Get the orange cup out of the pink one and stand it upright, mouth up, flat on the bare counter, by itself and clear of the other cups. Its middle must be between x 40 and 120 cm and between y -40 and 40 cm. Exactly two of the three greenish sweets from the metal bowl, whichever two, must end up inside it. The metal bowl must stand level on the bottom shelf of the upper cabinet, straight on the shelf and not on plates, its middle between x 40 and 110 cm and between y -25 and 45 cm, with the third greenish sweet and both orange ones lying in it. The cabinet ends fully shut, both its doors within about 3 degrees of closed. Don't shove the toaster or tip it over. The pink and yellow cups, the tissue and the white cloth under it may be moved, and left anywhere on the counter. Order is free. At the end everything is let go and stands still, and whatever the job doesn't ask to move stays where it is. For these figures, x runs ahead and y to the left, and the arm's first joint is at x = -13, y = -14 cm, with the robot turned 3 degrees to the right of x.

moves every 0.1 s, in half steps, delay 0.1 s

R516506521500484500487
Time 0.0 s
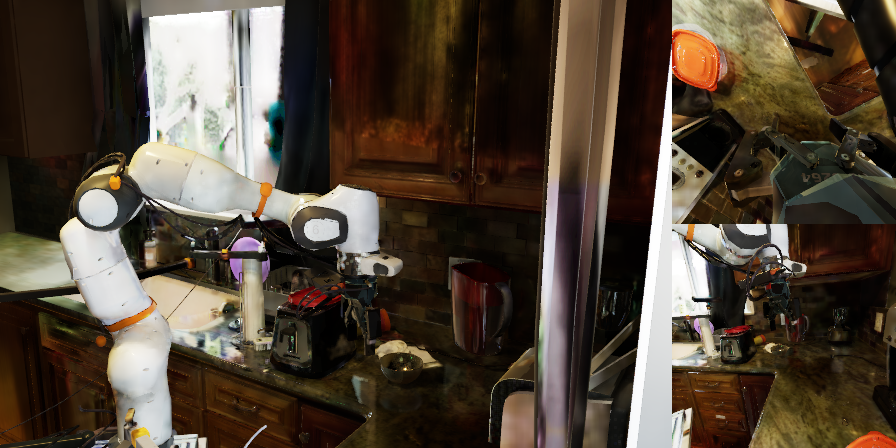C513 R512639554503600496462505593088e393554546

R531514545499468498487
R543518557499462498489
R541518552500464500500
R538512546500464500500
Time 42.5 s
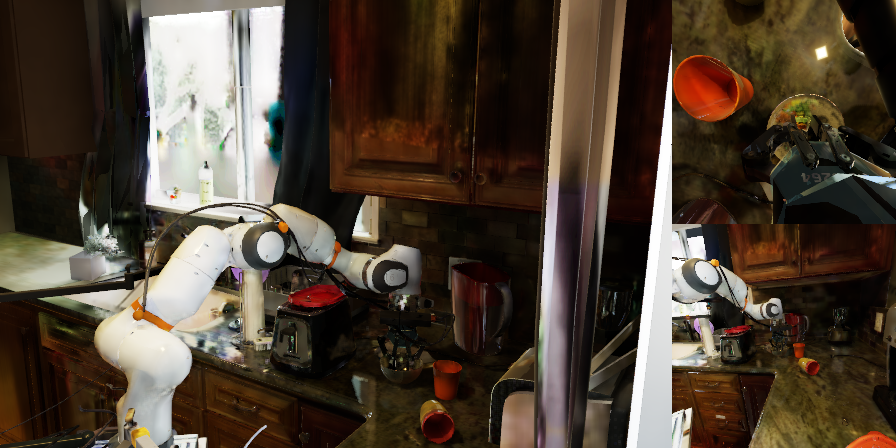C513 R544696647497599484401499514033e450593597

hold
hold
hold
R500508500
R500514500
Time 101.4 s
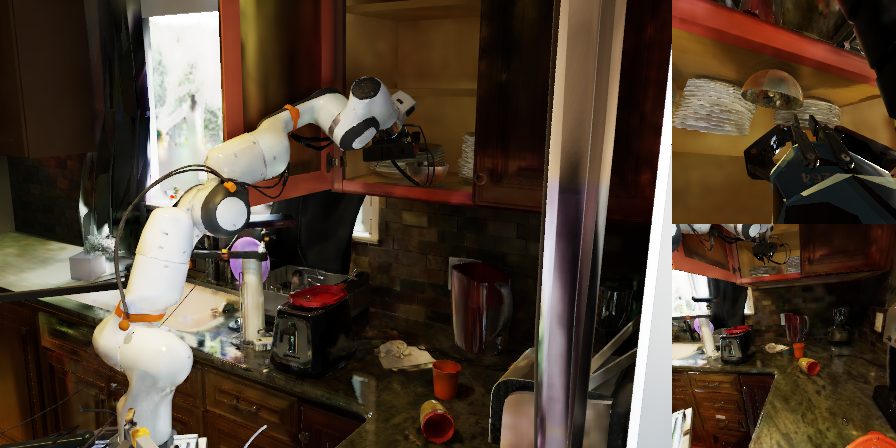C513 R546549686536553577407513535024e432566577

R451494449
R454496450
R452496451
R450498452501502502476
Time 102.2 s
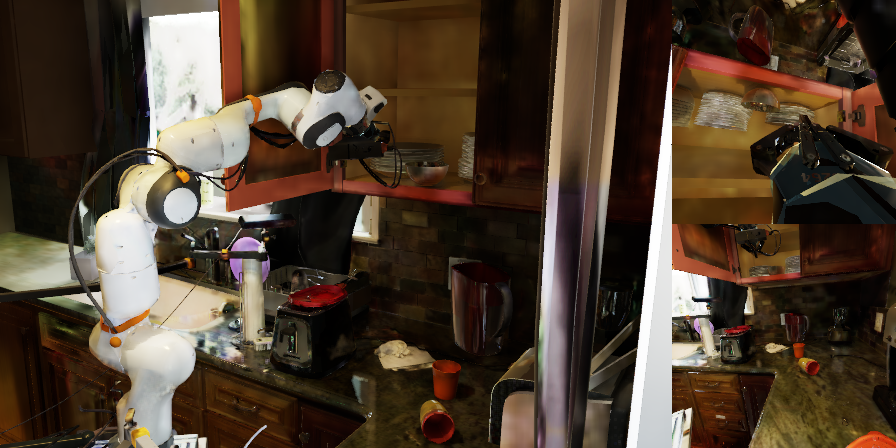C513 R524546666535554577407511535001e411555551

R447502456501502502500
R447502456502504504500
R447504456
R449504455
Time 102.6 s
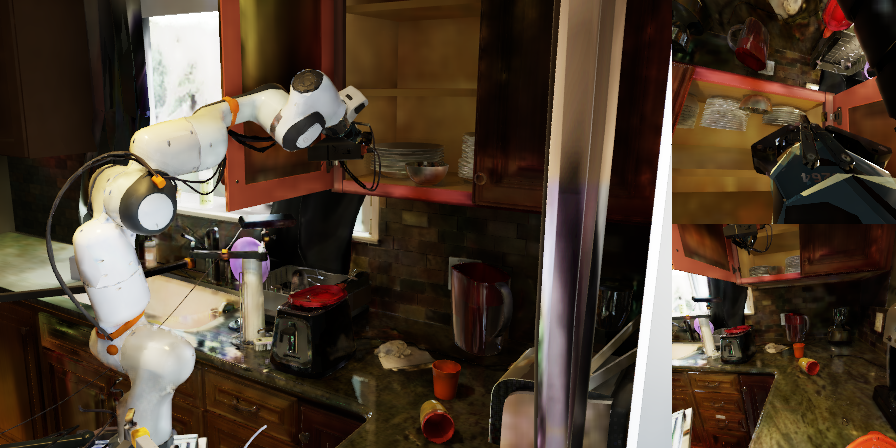C513 R513546657535554577407509536000e402555539

R449504455499502503500
R449504455500504504500
R447504456
R447504454500502504500
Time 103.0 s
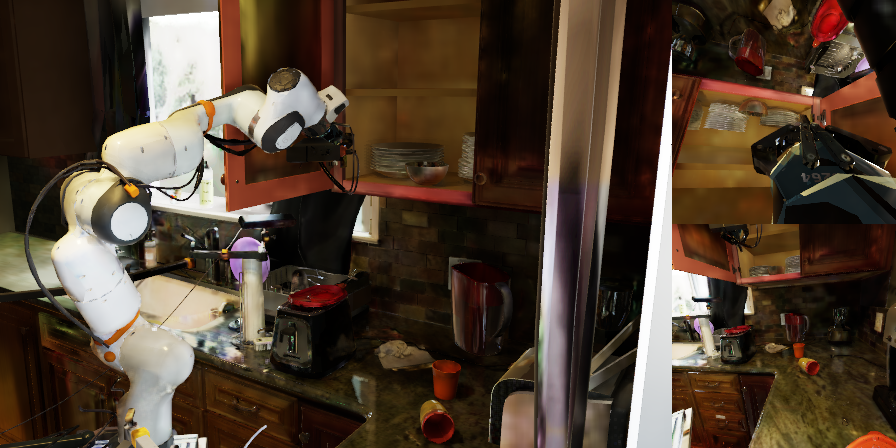C513 R501546647536554576408508537000e392557529

R447506456
R449502455
R449502455500502504500
R447504456e448524471
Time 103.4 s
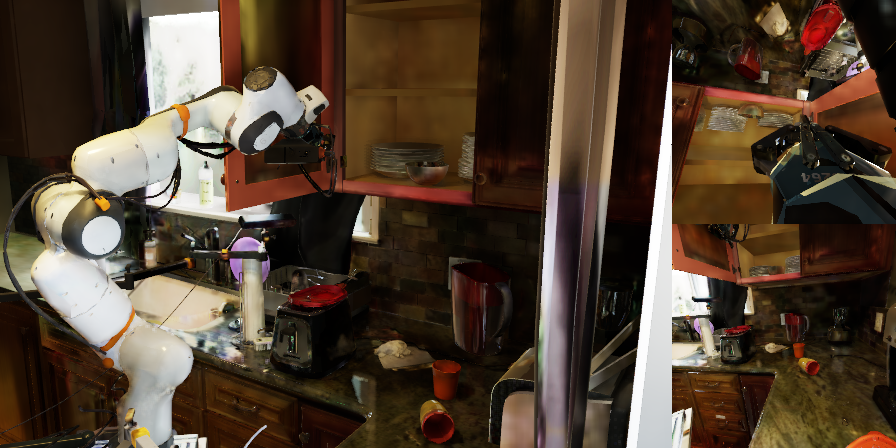C513 R490546638535555576408506538000e383561520

R447504456500502504500e448526473
R447504456
R447502456502502504500
R447502456
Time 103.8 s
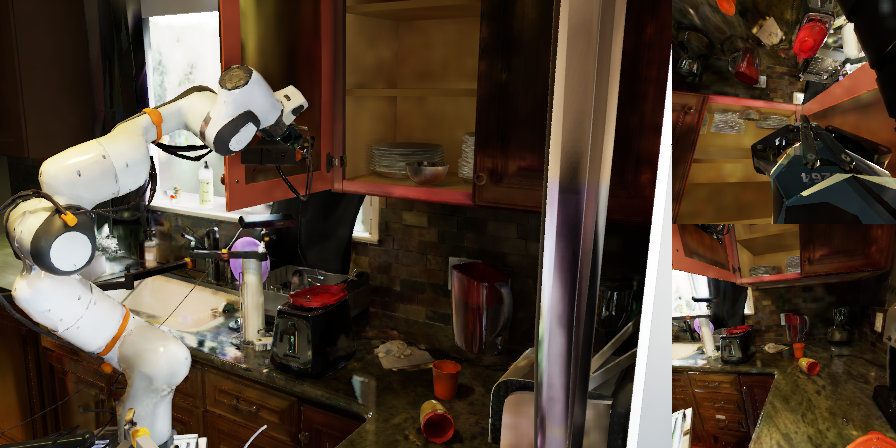C513 R478546629535556576408505539000e373567514

R447504456499502503500
R447502456500502504500
R448502453
R449502455500502504500
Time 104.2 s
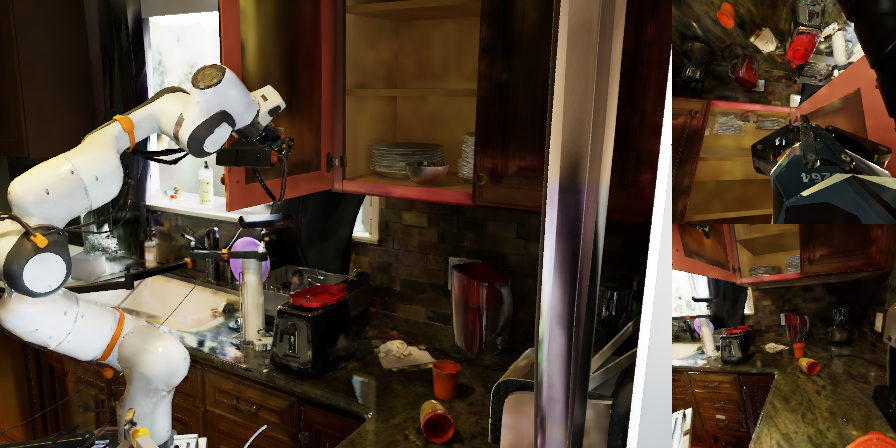C513 R467546620535556575408503540000e364574508

R447504456
R445500459500504504500
R445502459500504504500
R440502470499508503500
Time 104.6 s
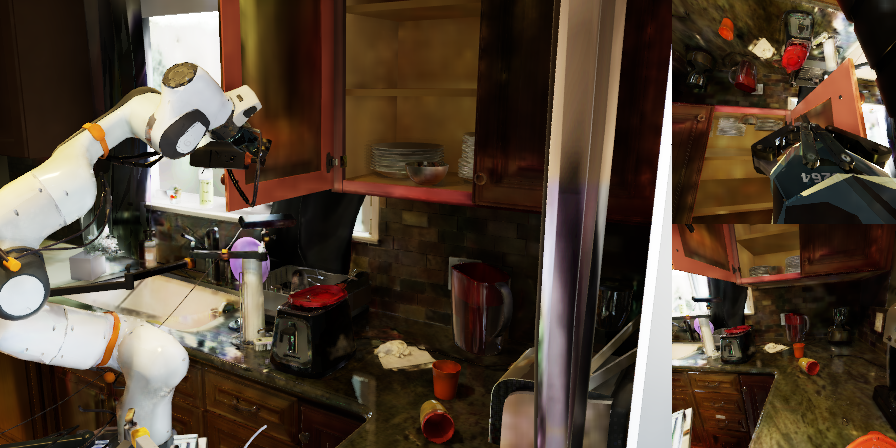C513 R455546611535557574409501542000e356583504

R438502479501512502500
R434502494501516502500
R435502501501518502500
R435500511501520502500
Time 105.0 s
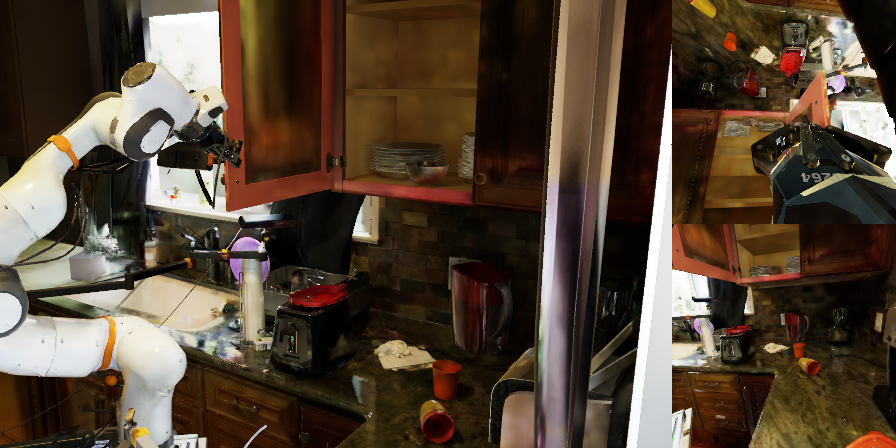C513 R441547608542557571413501550000e347591504

R436500513501522502500
R438502523501524502500
R441498530501524502500
R454498544501526502500
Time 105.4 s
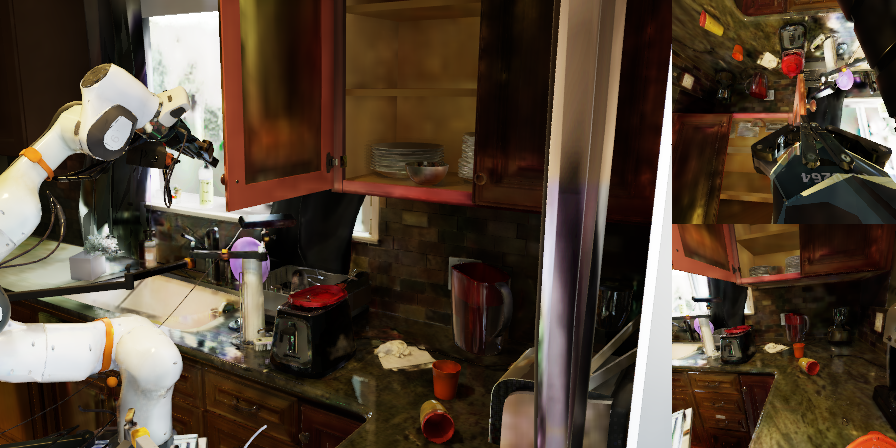C513 R428547612553557563423501564000e338598511

R462496552501528502500
R482498532501516502500
R504496529501508502500
R519496529502502504500
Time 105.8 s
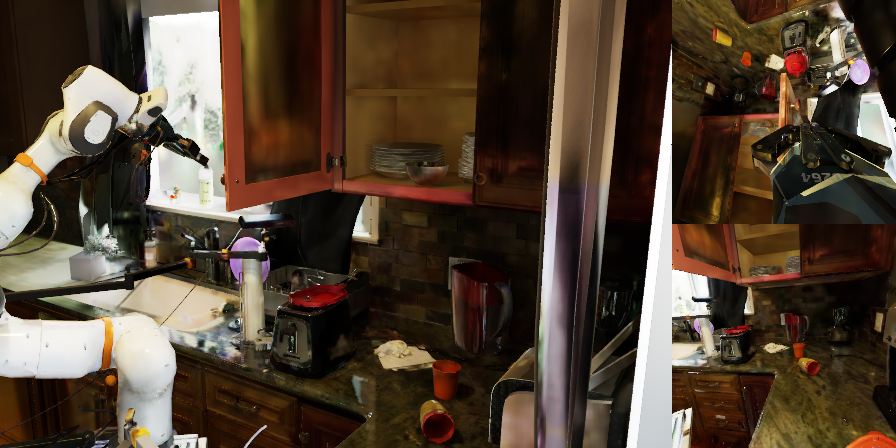C513 R422547621563557553435502576000e331599522

R517496538501504502500
R509494520
R509494509
R511496510
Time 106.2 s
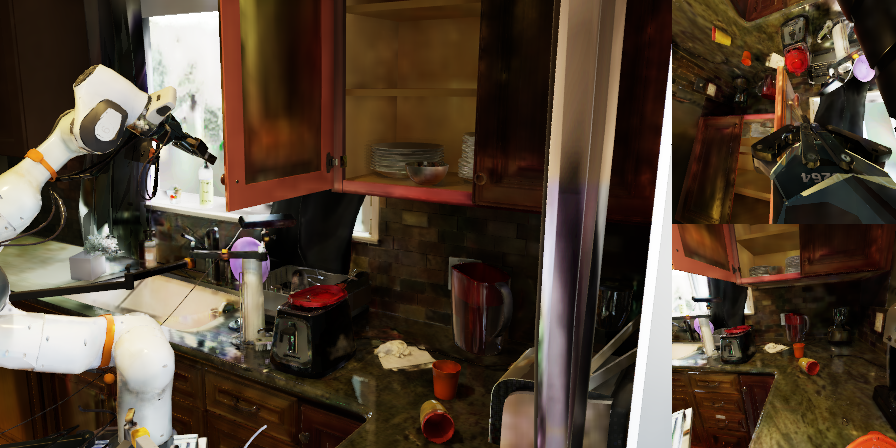C513 R425547626564557551437502578000e332595526

R517498514
R515496513
R511496510
R509496509
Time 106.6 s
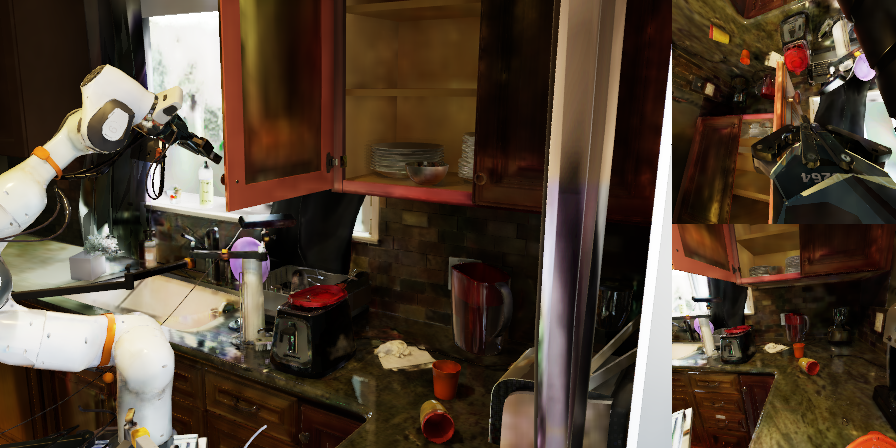C513 R428547629564557551437501578000e333593527

R511496510
R511496510
R505496506
R502496504
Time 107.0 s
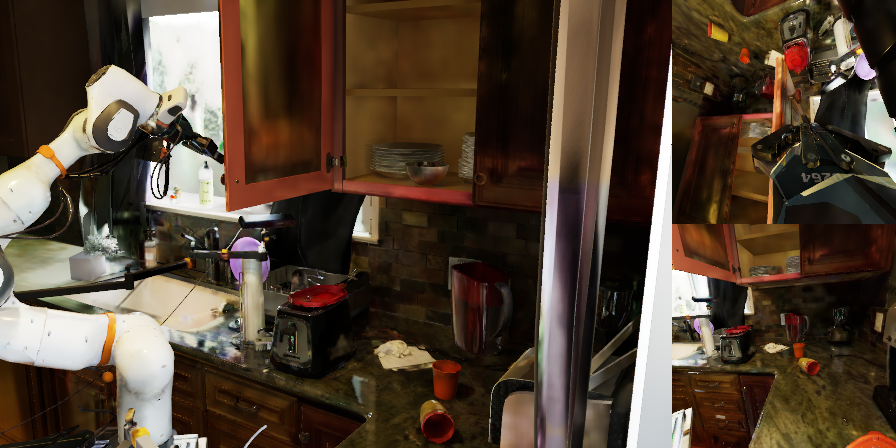C513 R430547630564557551437501578000e334592527

R498494501
R500496500
R500496500
hold
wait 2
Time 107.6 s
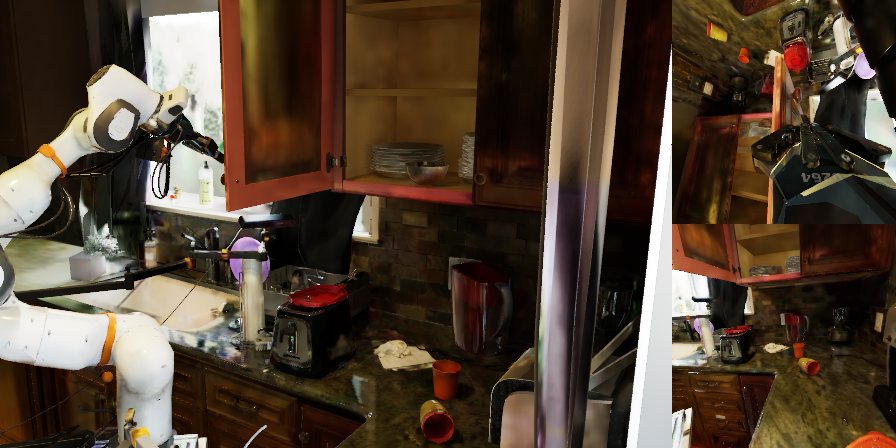C513 R430547631564557551437501577000e334592528

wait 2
R523500483
R547500468502498499500
R563500459
R562502462
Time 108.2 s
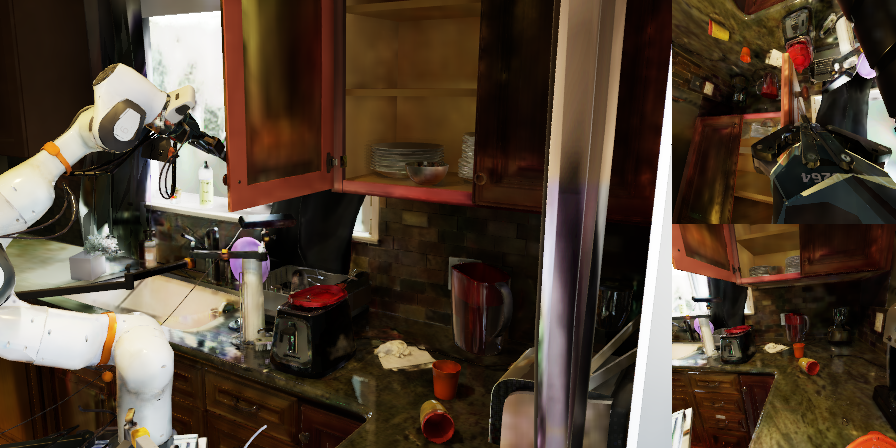C513 R437546626563557552436500577000e335591527

R557502466501498497500
R555500467
R560502467503498497500
R561500469
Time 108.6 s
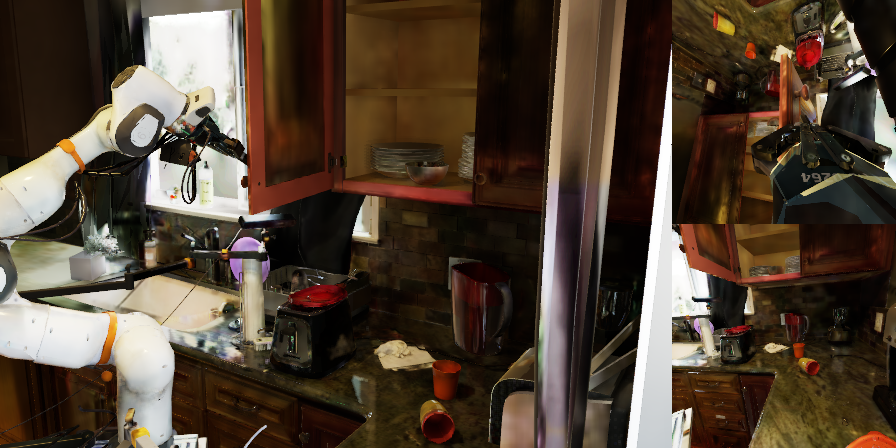C513 R449547619563556554435500576000e337588525

R562500472501498497500
R563500474501496497500
R564500476
R565502478
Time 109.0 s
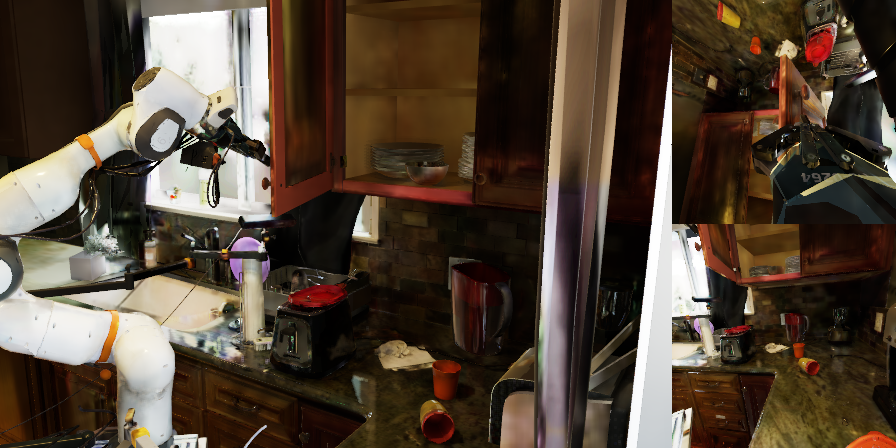C513 R462546613563555555434500575000e341584524

R564500482501498497500
R565498484
R566500486504496498500
R565500489
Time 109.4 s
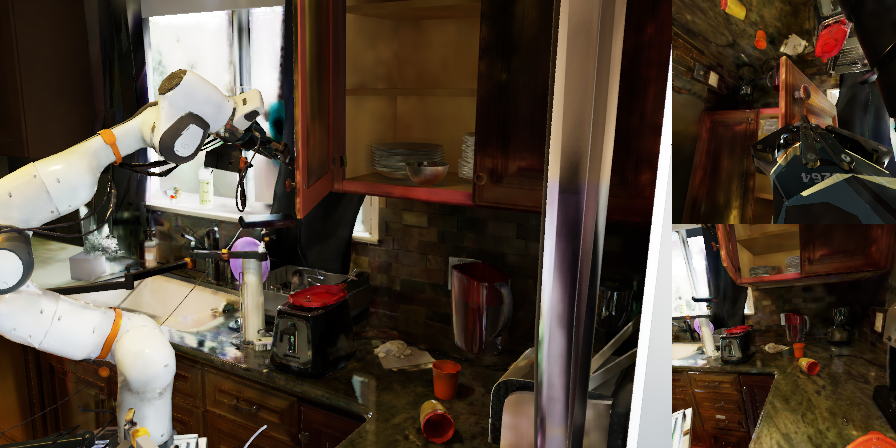C513 R476547608563553557433500574000e347578523

R567498492501498497500
R566498495501498497500
R566498497
R567498499503496497500
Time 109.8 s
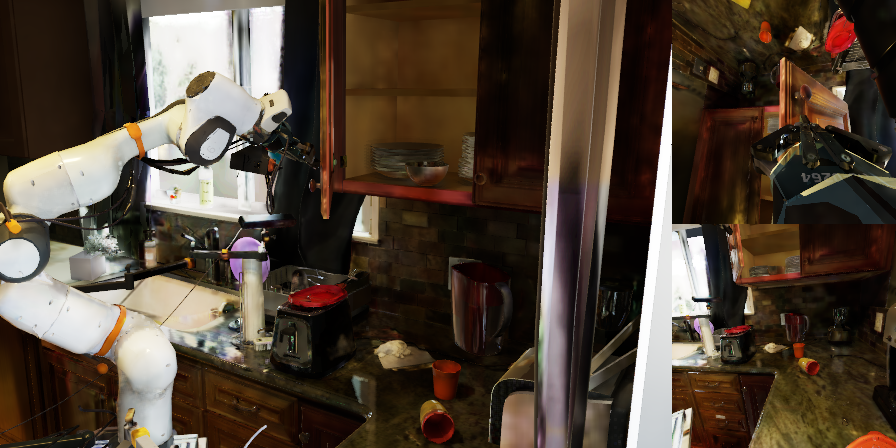C513 R490547606563552558432500573000e355572524

R567496503
R568498505
R567498507502498499500
R568498509504496498500
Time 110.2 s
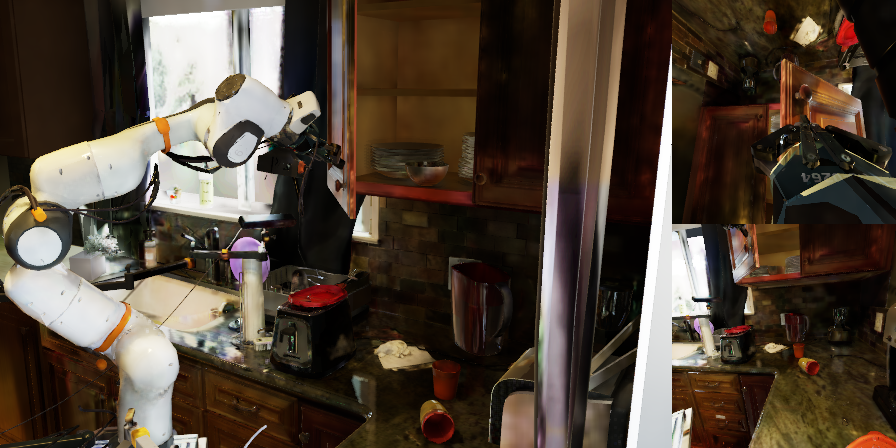C513 R505547606562551559431500572000e365565525

R567498512
R566498515501496497500
R565496517
R567496518503498497500
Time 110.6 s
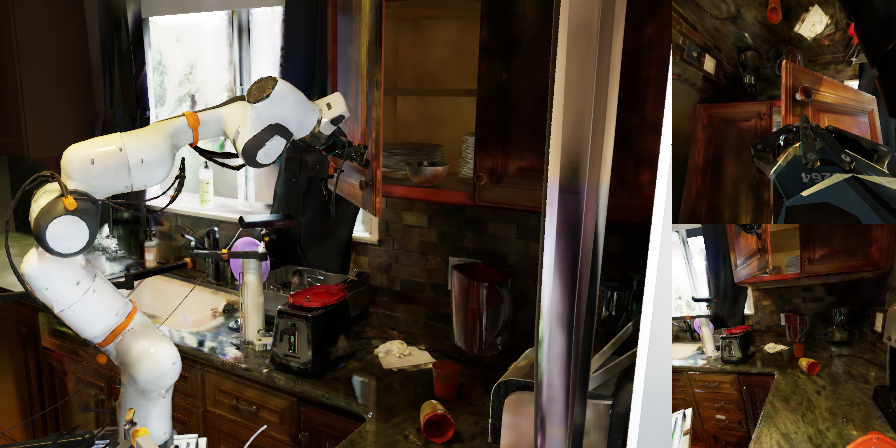C513 R519547608562550561430500571000e377560528

R566496521
R565498524504496498500
R562498527
R562496527
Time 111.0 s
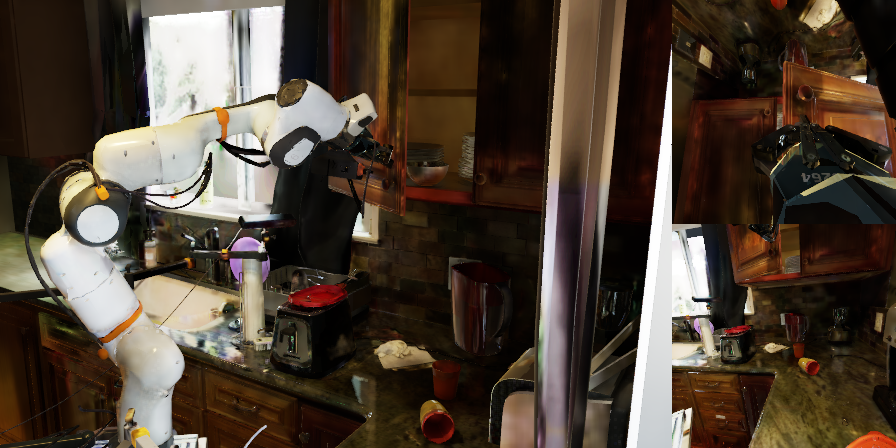C513 R533547612561548563428500570000e389556533

R562496531501498497500
R563496533
R561498534503496497500
R558496538
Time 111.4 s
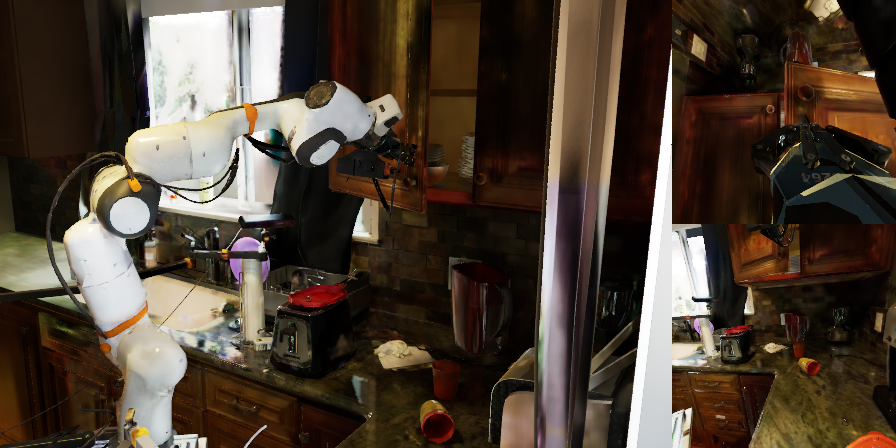C513 R546547618561547564427500569000e401554540

R557496540
R557496540502498499500
R554498544
R553498544504496498500
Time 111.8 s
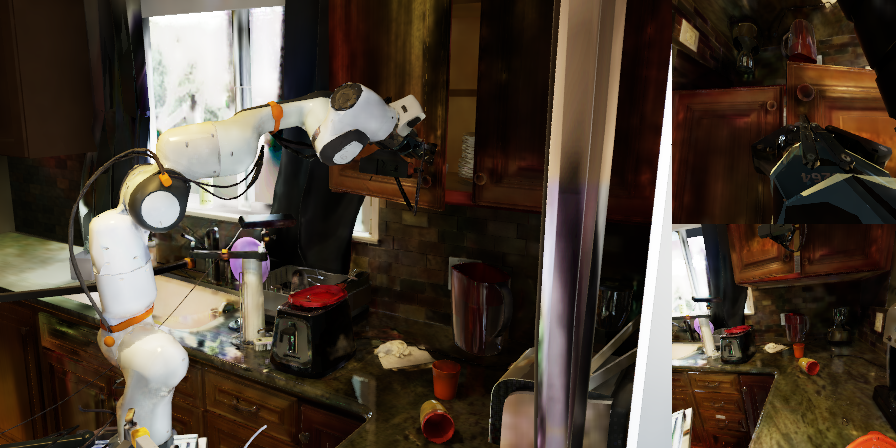C513 R558547626561546565427500568000e412555549

R552496547
R549496546501496497500
R528496529
R522496525
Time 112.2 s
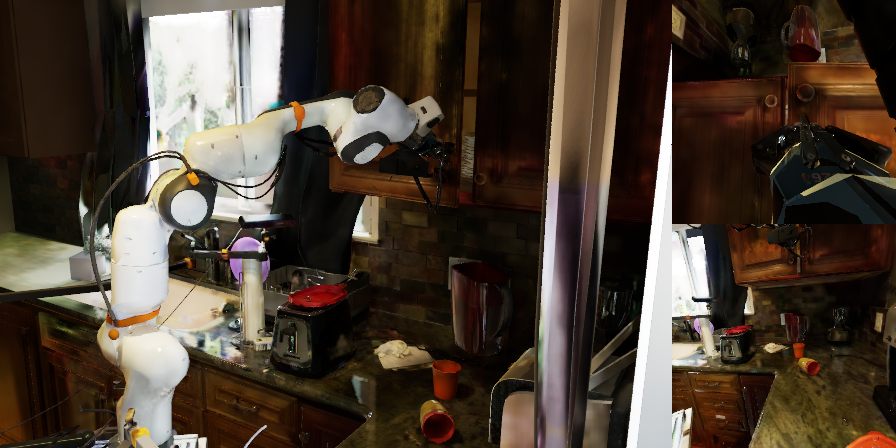C513 R568547635560544567425501566000e423558558

R521498523503500501500
R526500530
R517502519
R510496513502498499500
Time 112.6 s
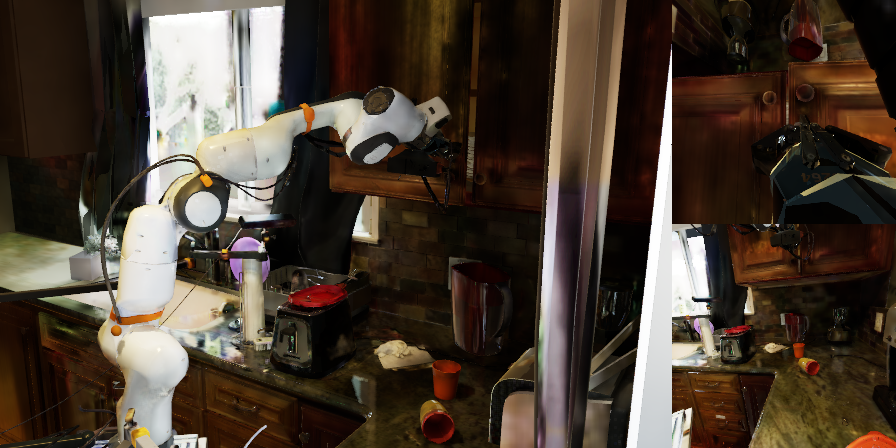C513 R573547640560543567425500566000e428560563

R508496512
R514500516
R508500514
R505496511
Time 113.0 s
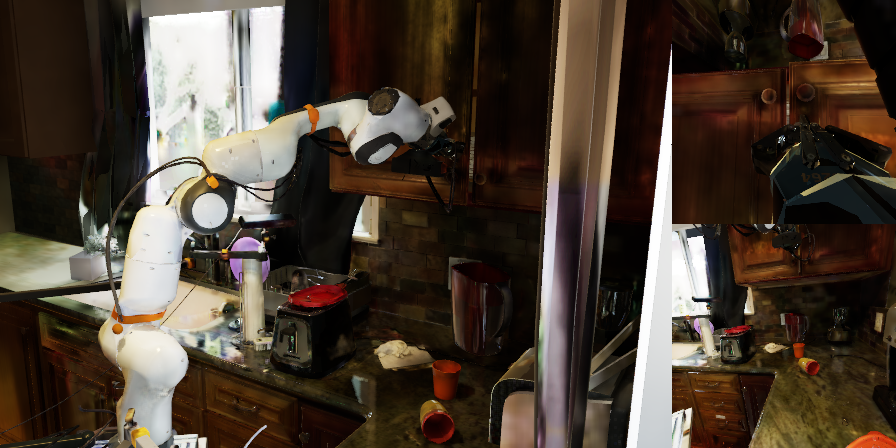C513 R575547642559543568425500566000e431562565

R507498510
R510500513
R511500515
R504500509
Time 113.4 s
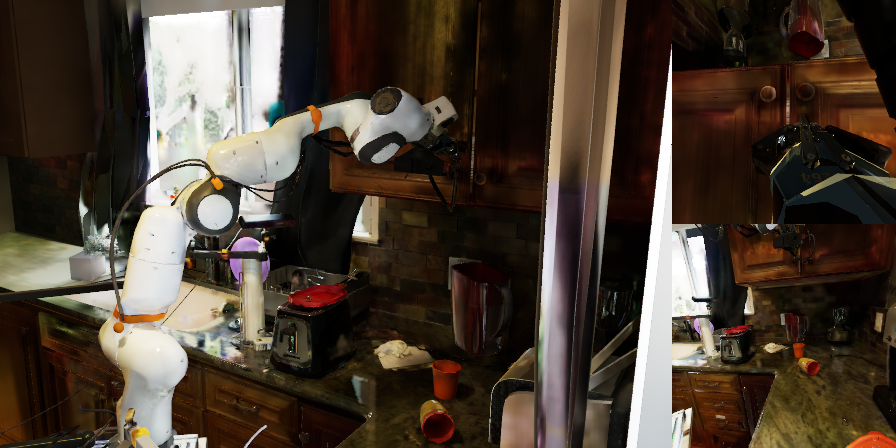C513 R577547644559543568425500566000e433563567

hold
hold
hold
hold
R485500481
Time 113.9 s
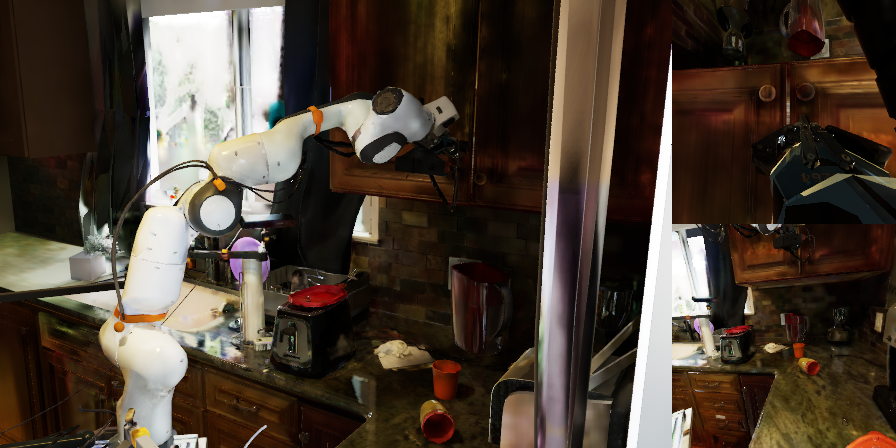C513 R577547645559543568425500566000e433564567

R473500459
R464500448499498498540
R464502455499500498540
R484506479500502500540
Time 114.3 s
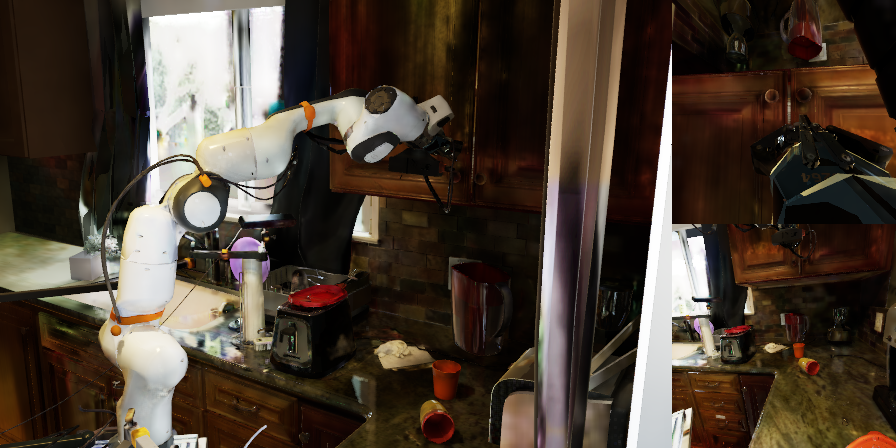C513 R572546636559543569424500565007e428560562

R485504481500500500540
R485502476499500498540
R479500468500500500540
R487500482500500500540
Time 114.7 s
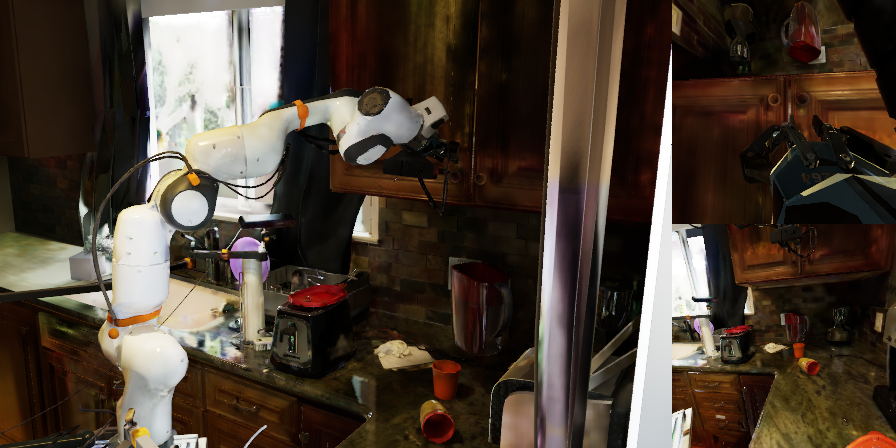C513 R568546631559542569424500565042e423558558

R493504490498500501540
R494506487500502500533
R491502484500502500524
R491500484499500498516
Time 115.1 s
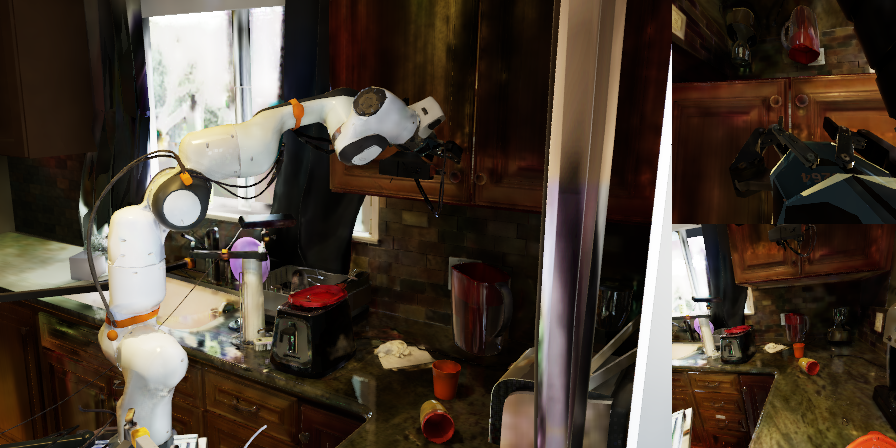C513 R566547628559542569424499565076e420557555

R493502490499500498507
R492502488
R492500486
R494500492
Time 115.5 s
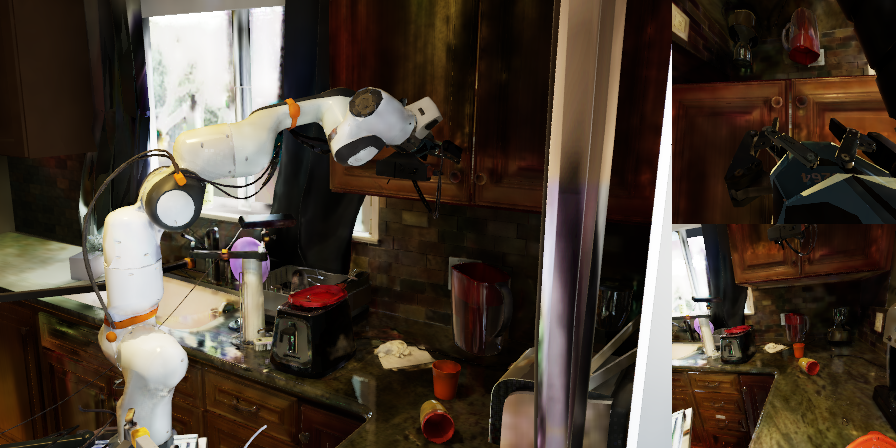C513 R565546626559542569424500565088e418556553

hold
hold
hold
hold
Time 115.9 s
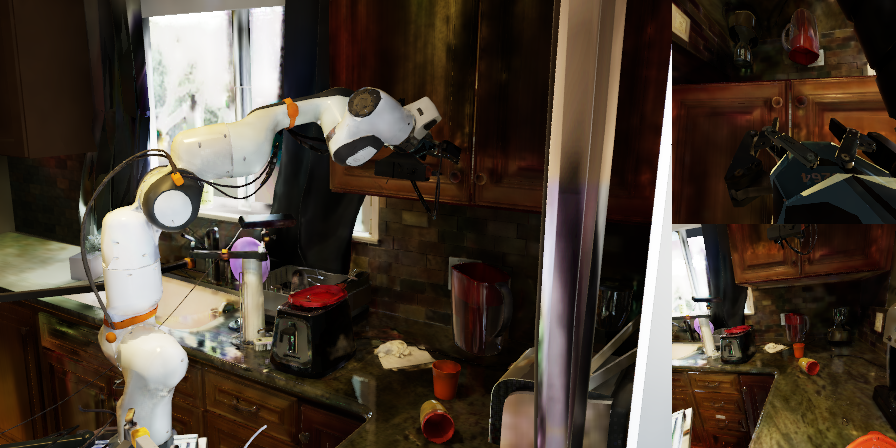C513 R564547625559542569424500565088e417556552

hold
hold
hold
hold
hold
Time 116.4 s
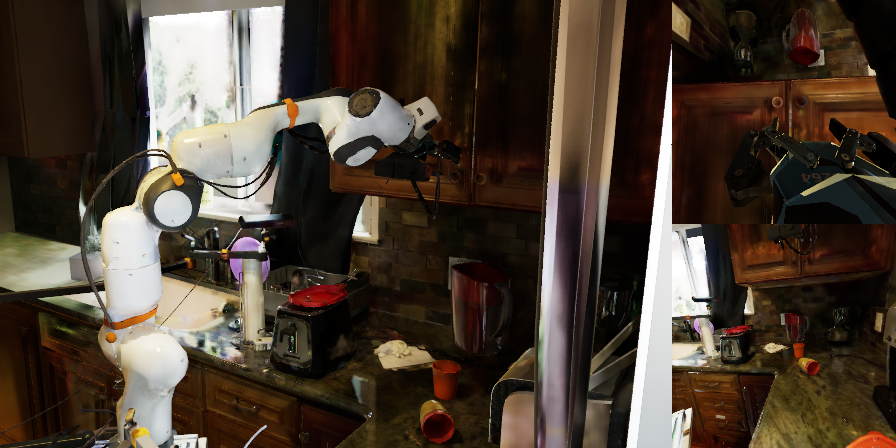C513 R564547625559542569424500565088e417556552

hold
hold
hold
hold
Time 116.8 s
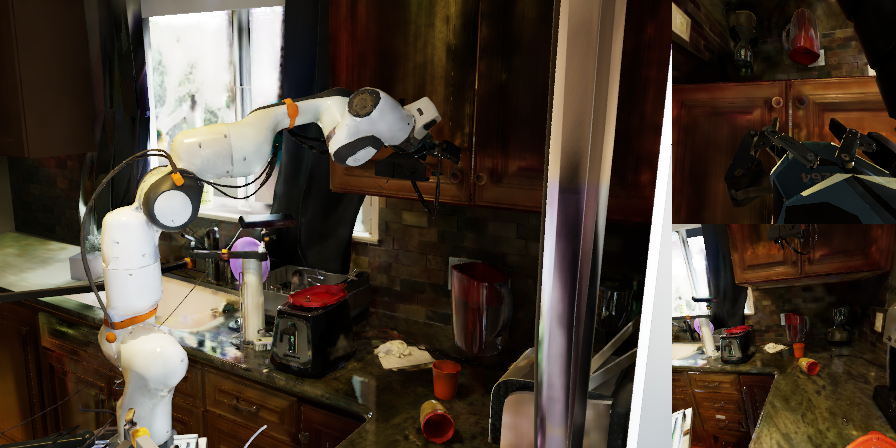C513 R564547625559542569424500565088e417556552

hold
hold
hold
hold
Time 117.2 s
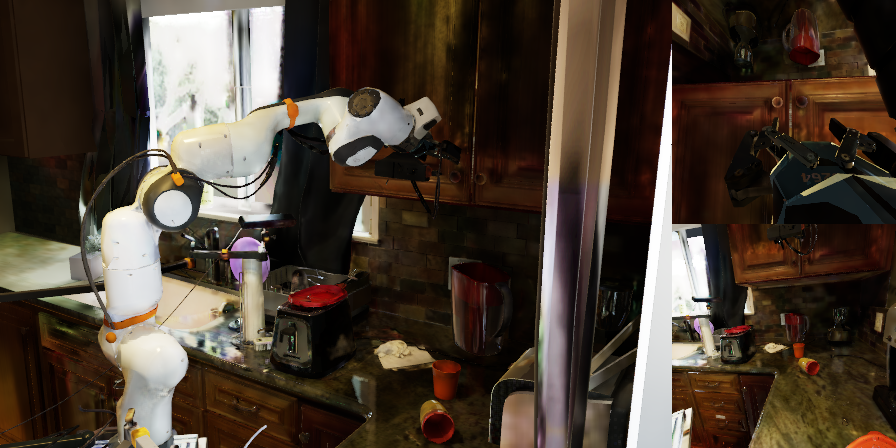C513 R564547625559542569424500565088e417556552

done
